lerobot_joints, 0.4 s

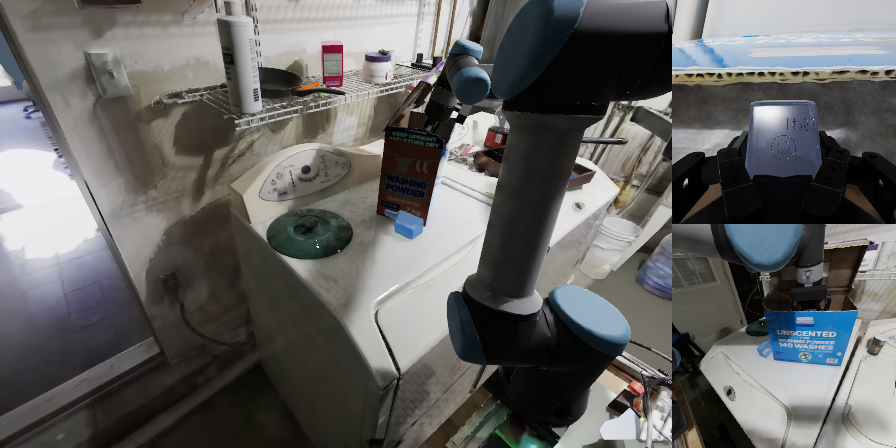R joints -222 -77 94 -116 -78 112, 576 -266 178, 26 5 -96, -45 89 -7, 57. Camera -19 537 558, 64 -51 -57, -61 -79 2
{"j1.pos": -222.0, "j2.pos": -77.2, "j3.pos": 93.9, "j4.pos": -115.7, "j5.pos": -77.6, "j6.pos": 112.0, "grip.pos": 67}

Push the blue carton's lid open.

{"j1.pos": -222.2, "j2.pos": -76.6, "j3.pos": 93.9, "j4.pos": -115.2, "j5.pos": -76.9, "j6.pos": 111.4, "grip.pos": 99}
